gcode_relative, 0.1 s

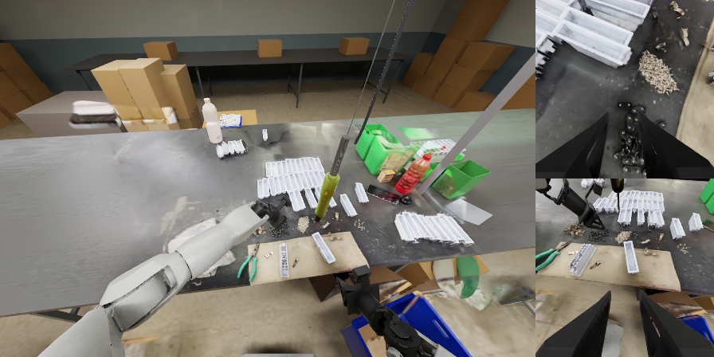R 347 -195 143, 79 19 -58, 23 -97 1, 42. L 648 -6 37, 34 -50 -79, -82 -57 1, 42. Base. Camera 156 61 804, 71 0 -70, 0 -100 0

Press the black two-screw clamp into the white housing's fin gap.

T1 G91 G1 X-0.3 Y-4.1 Z1.5 A-0.2 B-0.2 C0.1 S43.9
T2 G91 G1 X-2.1 Y-1.7 Z-1.6 A-0.3 B0.3 C-0.1 S43.2
